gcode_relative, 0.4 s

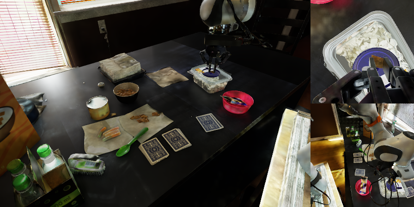R 444 -273 99, -1 2 -100, 90 43 0, 18. Camera 209 495 486, 48 -64 -60, -82 -58 -3

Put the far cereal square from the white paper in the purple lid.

G91 G1 X0.0 Y-0.1 Z-0.7 A-0.2 B-0.3 C0.0 S28.5
